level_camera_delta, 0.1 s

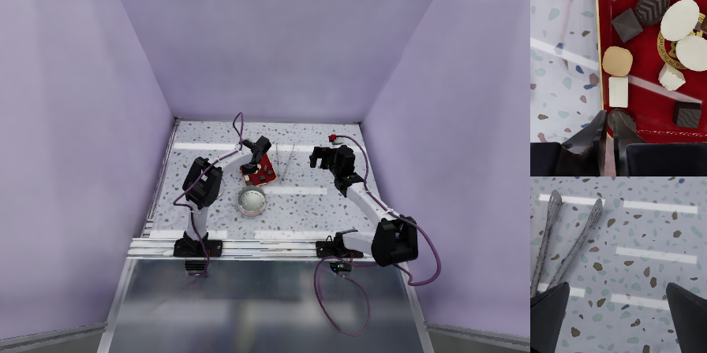R 277 777 553, -18 38 91, 98 8 16, 88. L -65 889 526, -27 89 37, 93 15 34, 7. Camera 959, 3 87 49, 100 -3 0

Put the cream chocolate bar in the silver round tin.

R500500500 L500510502499500500499
